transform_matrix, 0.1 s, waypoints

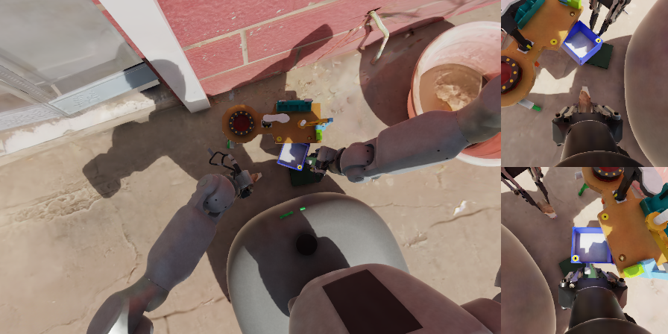R 323 -118 81, 17 22 -96, 81 -58 1, 28. L 325 100 85, 3 -31 -95, -99 -17 2, 29. Camera 312 99 1142, 5 -2 -100, -32 -95 0
right matrix: 0.556 0.815 0.165 0.323 0.784 -0.580 0.222 -0.118 0.277 0.006 -0.961 0.081; gripper: 0.028
left matrix: 0.165 -0.986 0.030 0.325 -0.935 -0.166 -0.312 0.100 0.313 0.024 -0.950 0.085; gripper: 0.029

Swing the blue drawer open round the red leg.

right matrix: 0.554 0.816 0.164 0.321 0.785 -0.578 0.222 -0.123 0.276 0.006 -0.961 0.103; gripper: 0.029
left matrix: 0.165 -0.986 0.029 0.327 -0.936 -0.166 -0.310 0.089 0.311 0.024 -0.950 0.100; gripper: 0.000
